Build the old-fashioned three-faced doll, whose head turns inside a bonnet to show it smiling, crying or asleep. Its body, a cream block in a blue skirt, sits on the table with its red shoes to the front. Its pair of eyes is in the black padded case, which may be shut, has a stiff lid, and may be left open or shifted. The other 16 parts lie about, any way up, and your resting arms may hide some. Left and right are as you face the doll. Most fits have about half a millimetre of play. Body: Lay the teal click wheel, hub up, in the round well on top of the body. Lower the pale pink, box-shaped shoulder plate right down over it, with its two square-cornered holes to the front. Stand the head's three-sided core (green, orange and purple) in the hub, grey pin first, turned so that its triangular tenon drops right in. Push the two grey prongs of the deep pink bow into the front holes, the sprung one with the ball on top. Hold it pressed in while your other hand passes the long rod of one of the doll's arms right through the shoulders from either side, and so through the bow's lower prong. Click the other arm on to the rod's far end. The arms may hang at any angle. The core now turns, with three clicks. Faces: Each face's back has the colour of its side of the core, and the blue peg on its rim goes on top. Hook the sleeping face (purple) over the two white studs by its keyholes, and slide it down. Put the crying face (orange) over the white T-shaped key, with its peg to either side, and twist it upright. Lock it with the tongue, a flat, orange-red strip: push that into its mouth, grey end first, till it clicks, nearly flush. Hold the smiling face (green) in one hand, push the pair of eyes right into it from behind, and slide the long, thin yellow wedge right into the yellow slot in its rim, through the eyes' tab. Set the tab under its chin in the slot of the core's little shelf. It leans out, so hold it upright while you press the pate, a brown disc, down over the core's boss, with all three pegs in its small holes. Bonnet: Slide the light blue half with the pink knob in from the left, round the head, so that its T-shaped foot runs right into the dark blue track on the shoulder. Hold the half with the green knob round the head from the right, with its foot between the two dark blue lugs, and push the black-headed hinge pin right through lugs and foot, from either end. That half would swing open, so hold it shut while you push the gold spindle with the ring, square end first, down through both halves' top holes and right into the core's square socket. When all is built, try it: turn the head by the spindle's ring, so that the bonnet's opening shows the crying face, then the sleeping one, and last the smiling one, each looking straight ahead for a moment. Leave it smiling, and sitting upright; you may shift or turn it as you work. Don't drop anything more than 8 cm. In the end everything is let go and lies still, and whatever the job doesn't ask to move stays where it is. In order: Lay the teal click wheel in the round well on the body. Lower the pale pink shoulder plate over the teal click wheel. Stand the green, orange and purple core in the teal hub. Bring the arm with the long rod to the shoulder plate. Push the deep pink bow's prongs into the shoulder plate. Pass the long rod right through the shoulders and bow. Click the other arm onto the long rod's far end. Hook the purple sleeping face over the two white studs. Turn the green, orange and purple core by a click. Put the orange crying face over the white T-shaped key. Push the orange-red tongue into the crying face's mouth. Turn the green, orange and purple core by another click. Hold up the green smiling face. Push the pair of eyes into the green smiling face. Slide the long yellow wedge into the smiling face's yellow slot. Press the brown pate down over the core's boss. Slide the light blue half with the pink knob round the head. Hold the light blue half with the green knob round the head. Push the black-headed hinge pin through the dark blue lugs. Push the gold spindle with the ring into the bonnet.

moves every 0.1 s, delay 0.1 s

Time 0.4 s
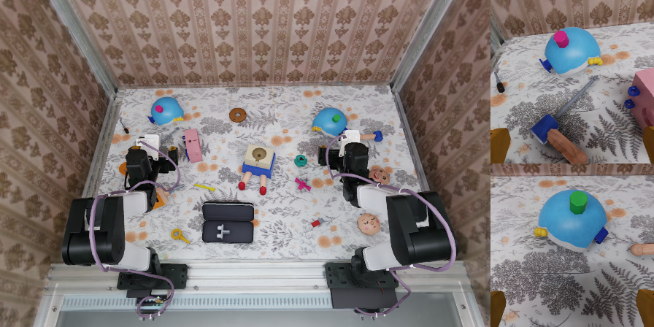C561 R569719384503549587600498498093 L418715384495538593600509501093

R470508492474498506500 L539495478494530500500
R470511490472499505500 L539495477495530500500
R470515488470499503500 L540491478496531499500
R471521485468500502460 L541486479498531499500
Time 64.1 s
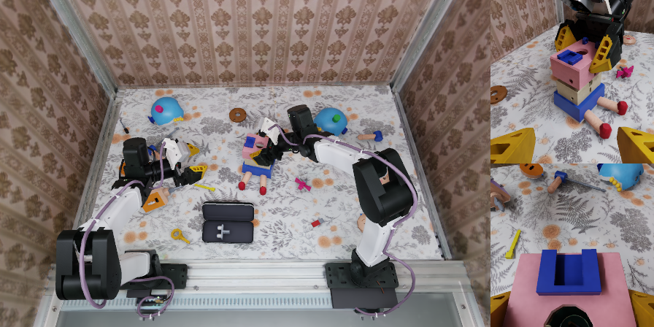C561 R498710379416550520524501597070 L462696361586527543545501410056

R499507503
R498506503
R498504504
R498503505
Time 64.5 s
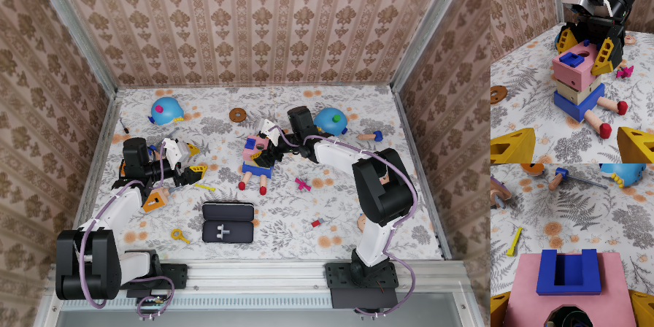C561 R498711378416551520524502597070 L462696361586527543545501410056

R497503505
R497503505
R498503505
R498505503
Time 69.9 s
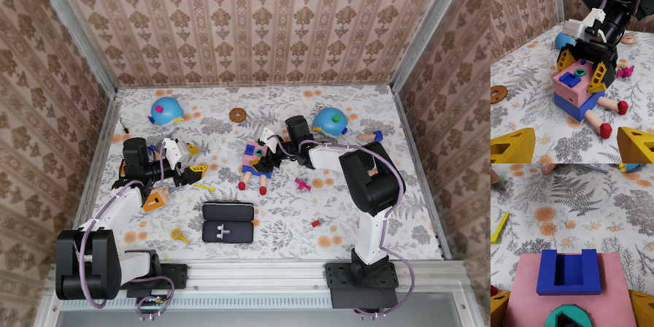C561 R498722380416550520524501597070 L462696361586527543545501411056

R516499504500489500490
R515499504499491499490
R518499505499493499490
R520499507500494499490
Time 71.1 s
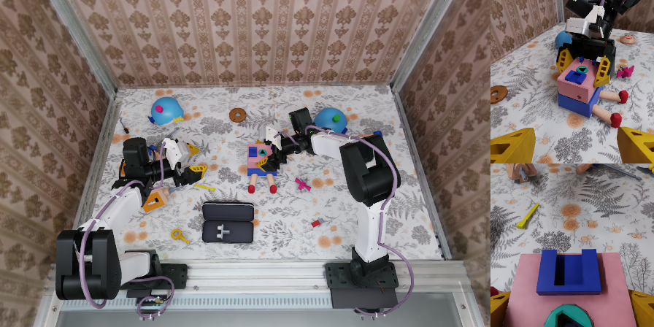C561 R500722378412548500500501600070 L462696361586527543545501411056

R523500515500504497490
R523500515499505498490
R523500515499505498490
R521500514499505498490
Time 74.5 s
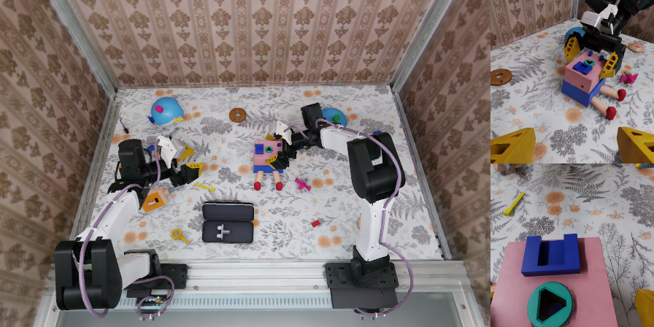C561 R509723384414551504506502600091 L458695361582529550556485418056

R499493492500497501500 L488518487470482491500
R509488491500497501500 L488518487471482491500
R518483491501496501500 L488518487471482490500
R522476490502496502500 L487519487472481490500
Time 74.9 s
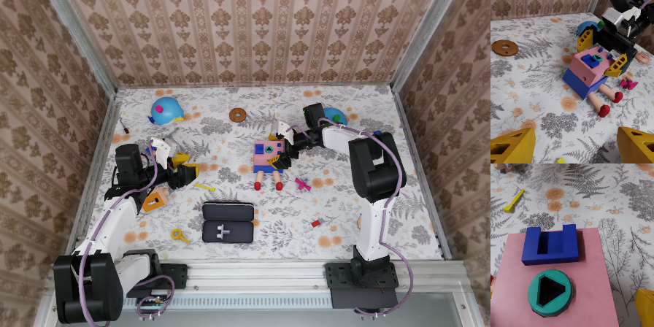C561 R512723384414551504507504600092 L455697359576535555565464433056

R522468490503495502500 L487519486472481490500
R522462489504495503500 L488519486473481490500
R520458488505494504500 L488518486473481489500
R521456482506497506500 L488519487474481489500
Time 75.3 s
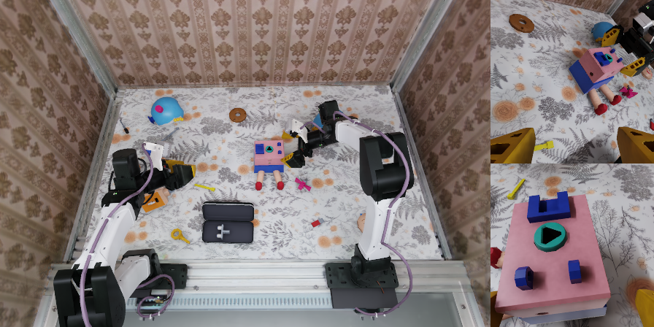C561 R524721384416554504509506599092 L451699357569540560571446454056

R521455476506500508500 L488519487475480489500
R509462470503499509500 L491517488480485492500
R503469459500500512500 L491516488481485492500
R502474454499502515500 L491515489481485492500
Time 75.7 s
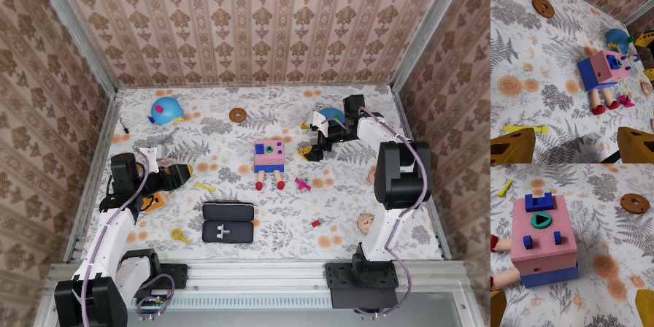C561 R537711386417553517517496598092 L448702355563545563571434476056

R502476454499503515500 L491515489483486492500
R507468462502506516500 L491515489483485492500
R507464465505506517500 L491515489482485492500
R504468465504505517500 L492515489483485492500
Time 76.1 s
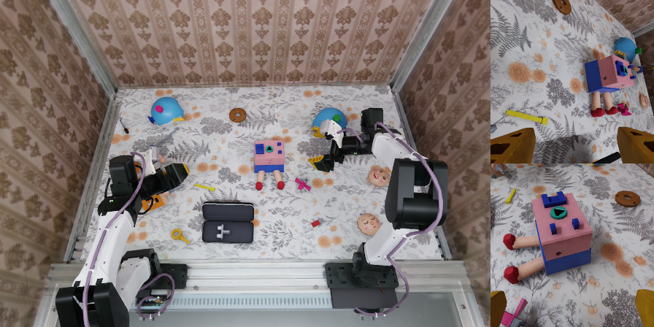C561 R546708376416547527530498595092 L446703353559549564568427493056

R505469464504505517500 L491515489483485492500
R506469464504505517500 L490514489484484492500
R505471465503504517500 L491514489485485492500
R494476472503499514500 L490515488483482491500
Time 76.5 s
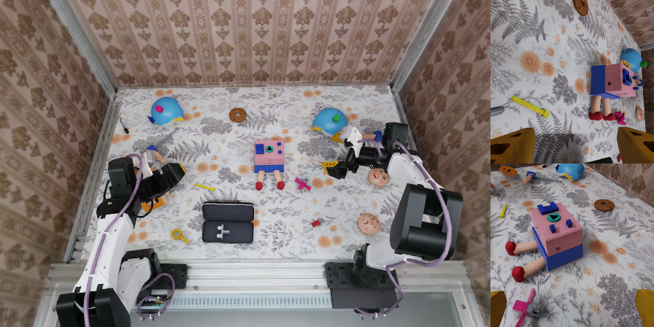C561 R556702369418539543545497589092 L443705352554553566563423511056

R483484479502494512500 L489517487482480490500
R477490483500491510500 L487518486481478489500
R477493483500491509500 L486519486480476489500
R478493483500491508500 L485520486480476488500
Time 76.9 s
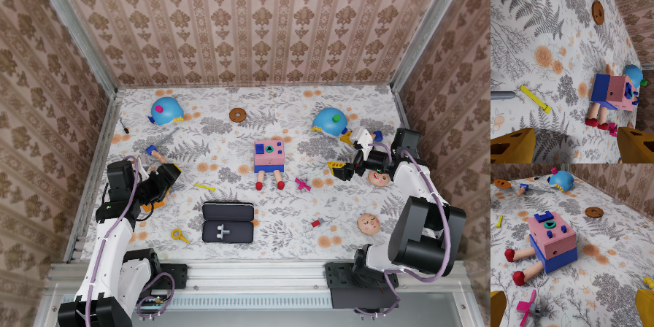C561 R558698367419534548550497587092 L441706351548556567554421527056

R478493483500491508500 L484521486480475488500
R481493486500492507500 L483522486481475488500
R485492489501494505500 L483523485481475488500
R491495493501496503500 L482524485482475488500
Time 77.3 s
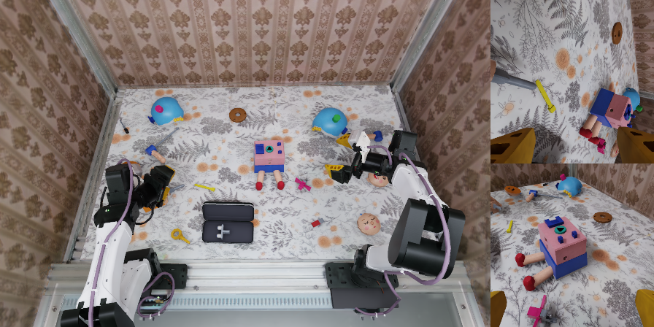C561 R556698365416531545547499588092 L437708349540561568538421549056

R496498497 L481524485482475489500
L481525485482475489523
L480526485482475489523
L479528484482475488512
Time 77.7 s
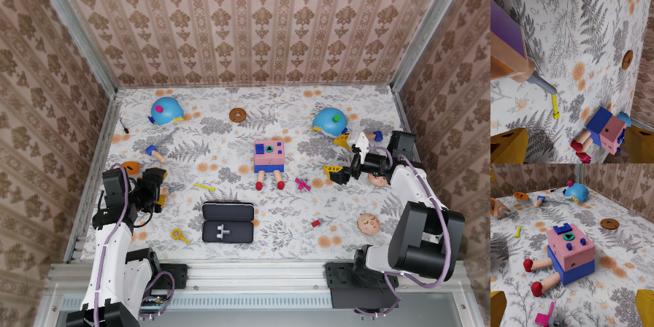C561 R553696363414528542544500590092 L431712347531567568517426565067

L478529484482475488500
L480528484484476489500
L484527485485479490500
L488525485487482491500
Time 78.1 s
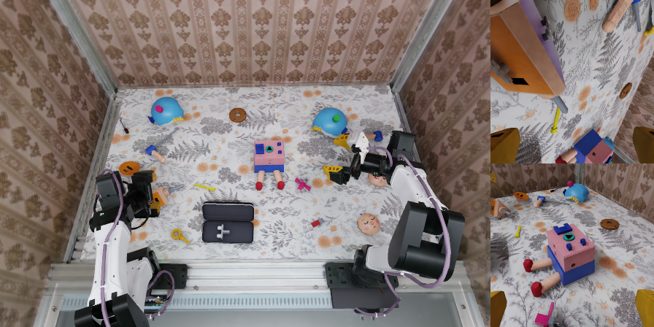C561 R553696363414528542544500590092 L423717345521572566491434574079

L492519487490487493500
L494518488491489494500
L495517488491490494500
L495518488491490494500
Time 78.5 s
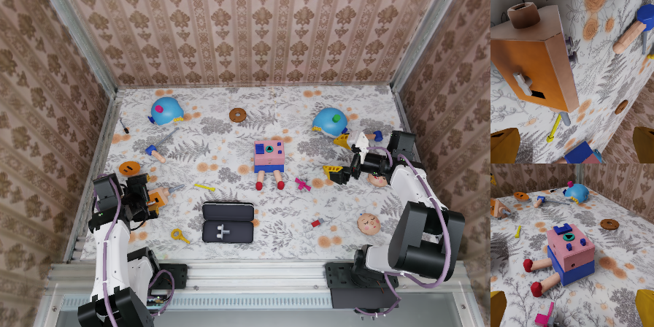C561 R553696363414528542544500590092 L420719344518574565478439576079

L494518488491490494500
L494518488491490495500
L495517488491491495500
L498515489492493496500
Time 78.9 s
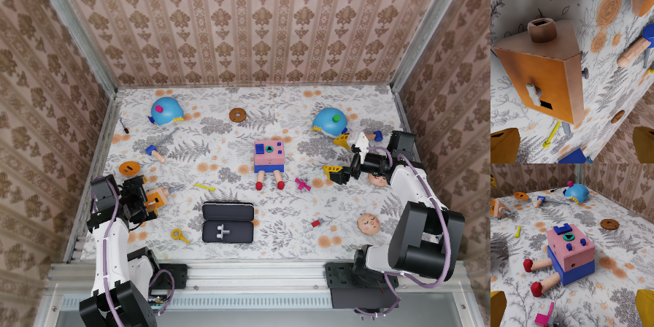C561 R553696363414528542544500590092 L418721343516576563470443576079

L499514490494495497500
L501512490494496497500
L501512490495497498500
L502511491495497498500
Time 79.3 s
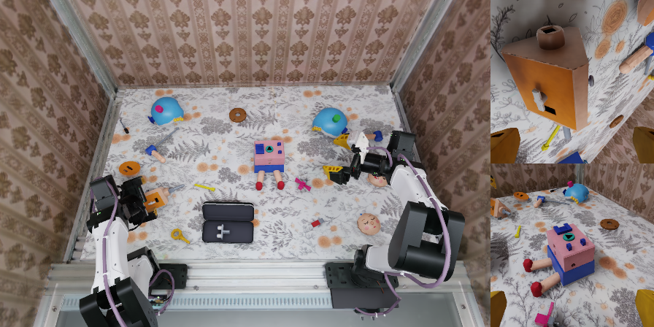C561 R553696363414528542544500590092 L417722343515577562467445576079

L502511491495497498500
L501509492496498498500
L501506494497499499500
L501503496
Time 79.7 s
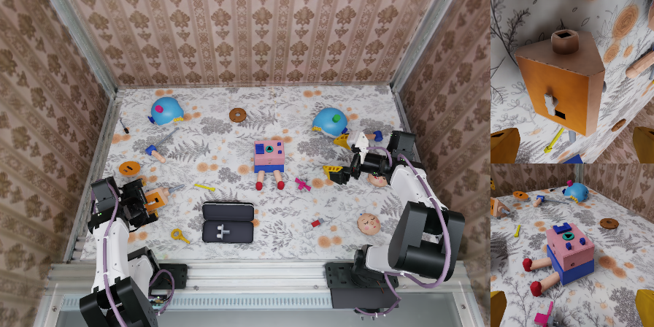C561 R553696363414528542544500590092 L417724341515578560464447577079

L501502497
L501501498
hold
hold
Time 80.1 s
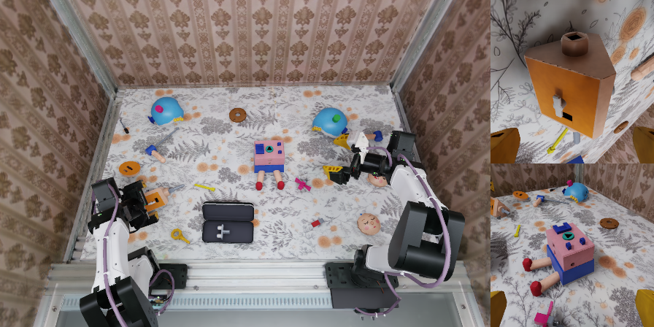C561 R553696363414528542544500590092 L417725340515579559464449578079

hold
hold
L506507506
L511513510499501499500
L509511512
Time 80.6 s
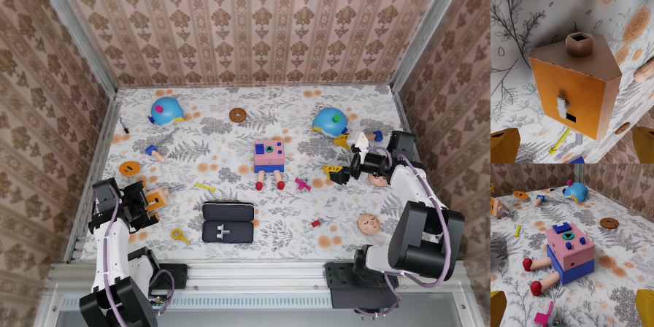C561 R553696363414528542544500590092 L418727340516580557464451579079

L502505515503499500500
L498502516505498501500
L499504514504499502500
L500504516505499502500
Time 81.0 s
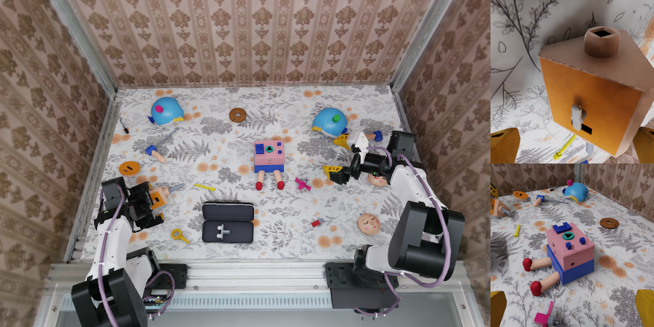C561 R553696363414528542544500590092 L420731341517582555463453580079

L499503516505499502500
L499503516505499501500
L499502516505500501500
L500502516505500502500
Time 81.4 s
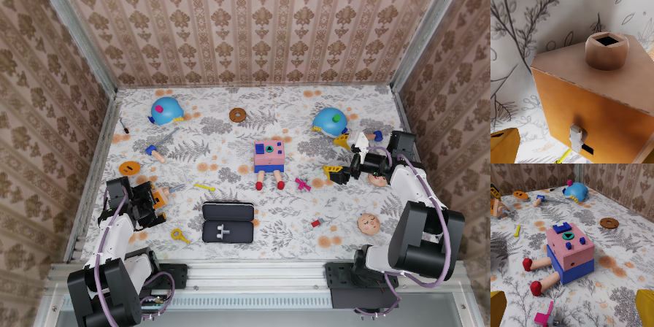C561 R553696363414528542544500590092 L421734343517582555463454581079

L500501515505500502500
L500500515506500502500
L499500515506500501500
L499500514505500501500
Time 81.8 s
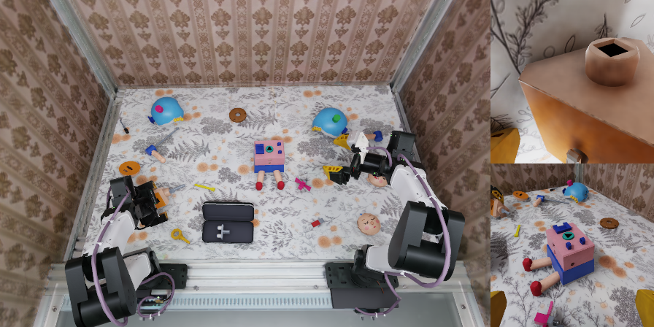C561 R553696363414528542544500590092 L421736345517582555463454581079

L500500511504500501500
L500500507503500501500
L500500504
L500500503
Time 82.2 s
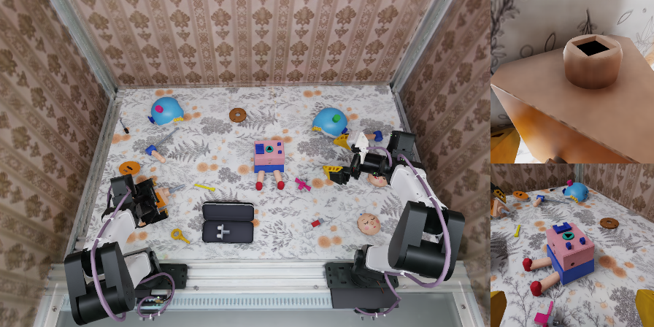C561 R553696363414528542544500590092 L421736347517581557462452579079

L500500503
L500500503
L500501502
hold
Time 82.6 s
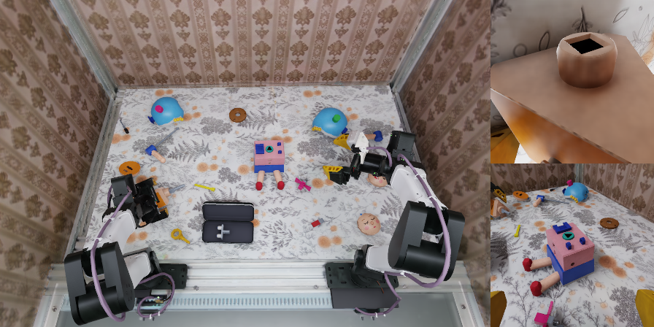C561 R553696363414528542544500590092 L421736347516580558462451579079

hold
hold
hold
L500501498
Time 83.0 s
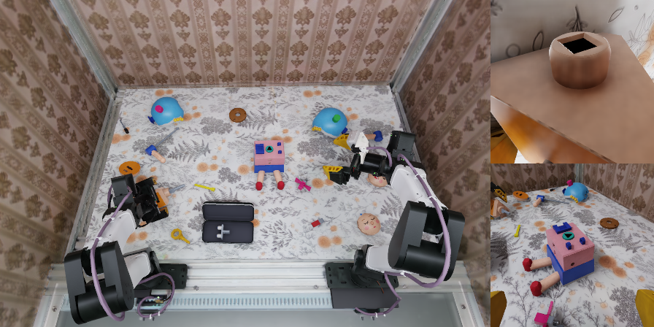C561 R553696363414528542544500590092 L421736348516579559463450578079

L500501498
L500501498
L500501498
L500501498499501500460
L500501498499501500460
L500499501500501500460
L500499500500501500460
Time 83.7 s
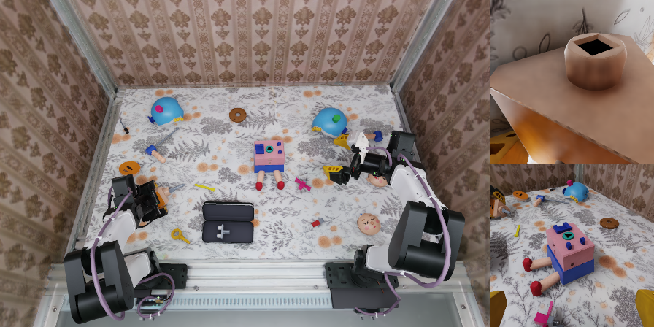C561 R553696363414528542544500590092 L421737348516580558463450578062

L500499500500501500460
hold
hold
hold
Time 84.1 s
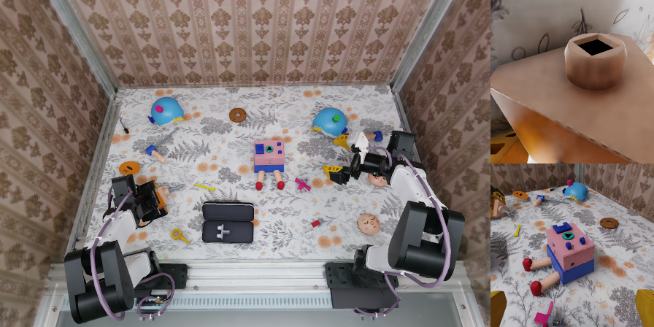C561 R553696363414528542544500590092 L421737348516580558463450579062

hold
L501483500
L501467500
L502451503501502501490
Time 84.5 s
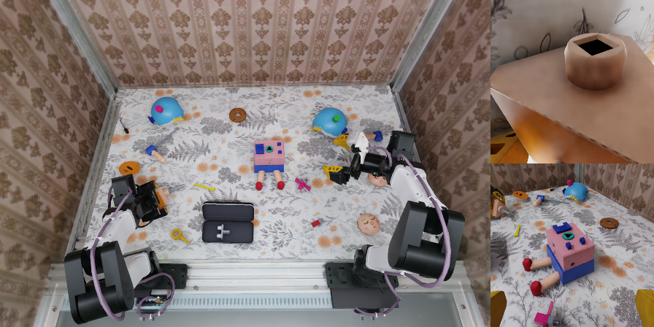C561 R553696363414528542544500590092 L421736347516581556464452580062

L502441509505504502490
L507449515507511504490
L514461517508517505490
L520469520509523505490
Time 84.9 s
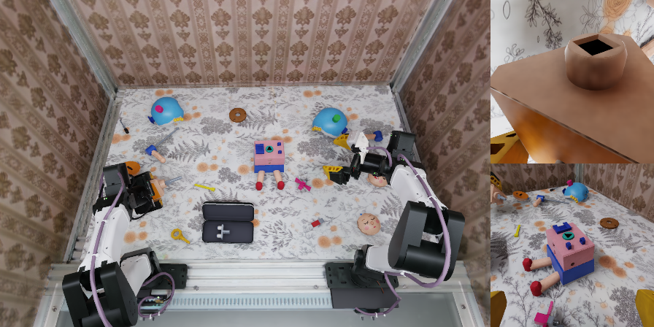C561 R553696363414528542544500590092 L421722349517581557468450580062

L523470524512526505490
L523467528515527506490
L524465530517528506490
L526464532518528506490
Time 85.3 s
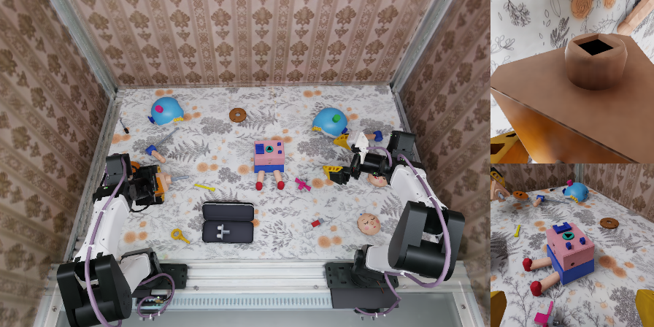C561 R553696363414528542544500590092 L426719352524580555487447584062

L526463532519528505490
L527463532520528505490
L527462533522528505490
L529462533523528505490
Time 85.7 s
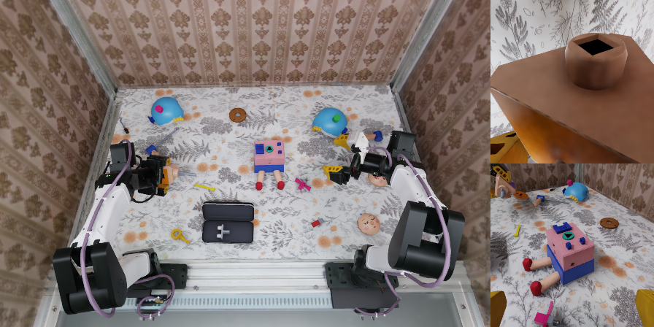C561 R553696363414528542544500590092 L433714358534577553514440578062

L530461533524528504490
L531459534525528504490
L531458535526527504490
L532458534527527503490
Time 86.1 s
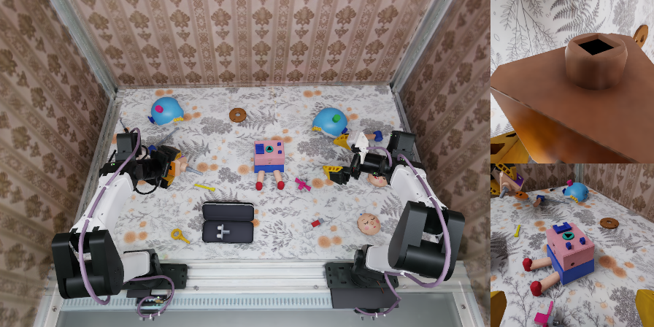C561 R553696363414528542544500590092 L440710363544574551536434566062

L532458533528527503490
L533458532528527502490
L534458531528527502490
L536458530529527502490
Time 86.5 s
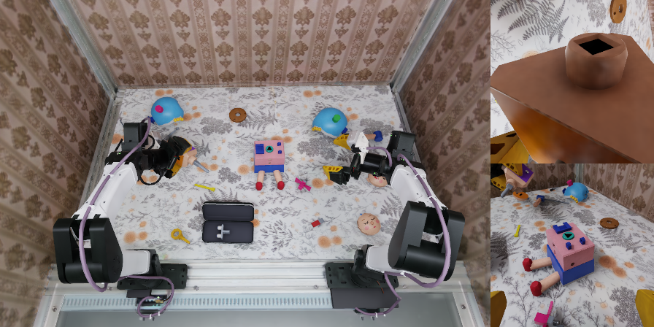C561 R553696363414528542544500590092 L447706369552570549553428546062

L536458528529527501490
L537459527529527500490
L537458526530527500490
L538459525530527500490
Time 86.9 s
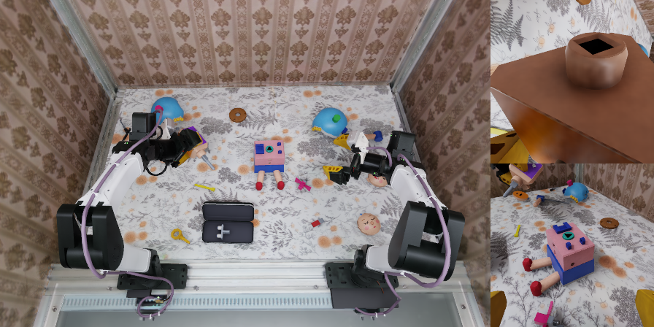C561 R553696363414528542544500590092 L455702374561565545564426521062

L538459523530527499490
L539459522531526498490
L539460521531526498490
L540460519531526497490
